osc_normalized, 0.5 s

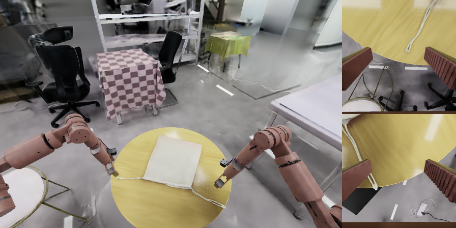R 456 -228 60, 18 15 -97, 67 -74 1, 81. L 517 269 58, 11 -19 -98, -88 -47 0, 81. Base. Camera 56 0 740, 79 0 -61, 0 -100 0

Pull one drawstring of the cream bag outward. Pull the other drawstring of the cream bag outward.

[-0.082, 0.150, -0.036, -0.075, 0.083, 0.110, -1.00, -0.036, -0.119, -0.037, 0.089, 0.052, -0.180, -1.00, 0.000, 0.000, 0.000]
